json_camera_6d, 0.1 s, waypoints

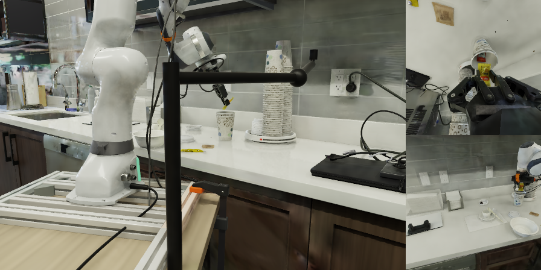R 104 -146 1359, 46 86 23, -17 -17 97, 31. Camera 283, 0 -98 -19
{"arm": {"position": [0.104, -0.146, 1.359], "rotation": [-0.870, 0.489, -0.061, -0.165, -0.173, 0.971], "gripper": 0.031}}

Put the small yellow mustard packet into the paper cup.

{"arm": {"position": [0.103, -0.093, 1.373], "rotation": [-0.871, 0.488, -0.061, -0.173, -0.187, 0.967], "gripper": 0.000}}
